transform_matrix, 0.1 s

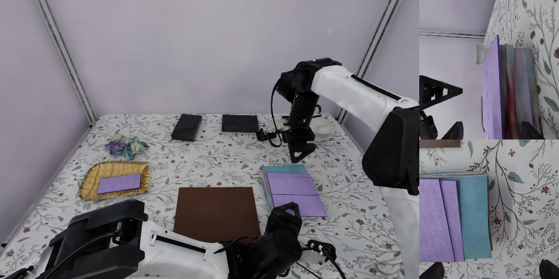R 415 -242 129, 0 0 -100, 100 3 0, 87. L 224 -209 76, 80 -57 -19, -21 3 -98, 51. Camera -81 -20 578, 77 4 -64, 4 -100 -1
right matrix: -0.026 1.000 -0.004 0.415 1.000 0.026 0.001 -0.242 0.001 -0.004 -1.000 0.129; gripper: 0.087
left matrix: -0.559 -0.207 0.803 0.224 -0.824 0.031 -0.565 -0.209 0.092 -0.978 -0.188 0.076; gripper: 0.051

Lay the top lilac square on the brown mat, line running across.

right matrix: -0.025 1.000 -0.004 0.415 1.000 0.025 0.001 -0.242 0.001 -0.004 -1.000 0.129; gripper: 0.088
left matrix: -0.557 -0.206 0.804 0.228 -0.825 0.030 -0.564 -0.209 0.092 -0.978 -0.187 0.073; gripper: 0.047
